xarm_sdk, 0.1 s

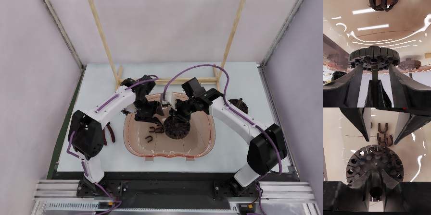R 266 -32 176, 4 70 -72, 100 -8 -2, 15. L 283 36 152, -7 -29 -95, 98 -19 -1, 43. Camera -160 -7 976, 52 3 -85, 1 -100 -4
right.set_servo_cartesian([266.2, -32.3, 175.5, -178.1, -44.1, 84.4])
right.set_gripper_position(149)
left.set_servo_cartesian([283.0, 35.7, 152.5, -179.6, 17.4, 78.9])
left.set_gripper_position(424)

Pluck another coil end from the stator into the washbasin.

right.set_servo_cartesian([266.2, -32.4, 175.4, -178.2, -44.1, 84.4])
right.set_gripper_position(0)
left.set_servo_cartesian([277.0, 23.8, 142.6, -178.8, 17.5, 79.2])
left.set_gripper_position(426)
